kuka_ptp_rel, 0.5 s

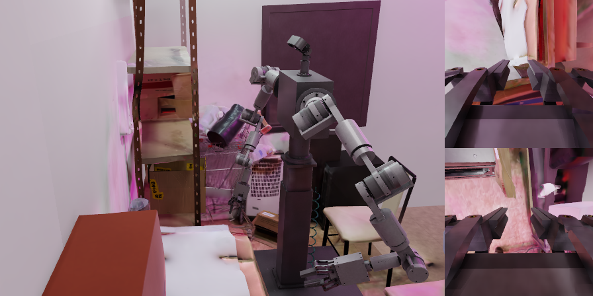R joints 98 -64 -146 -63 13 30 -13, 200 -441 -203, 29 7 -95, 95 -15 28, 39. L joints 124 42 1 -57 92 105 -89, 106 690 164, 89 -25 -38, -36 10 -93, 31. Camera 514 1774 1060, -10 -93 -34, -99 11 0

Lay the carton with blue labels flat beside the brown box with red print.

R: PTP_REL {A1 1.12, A2 -3.04, A3 -0.55, A4 -0.19, A5 -1.51, A6 7.70, A7 -6.47}
R: GRIP(40.0)
L: GRIP(31.7)
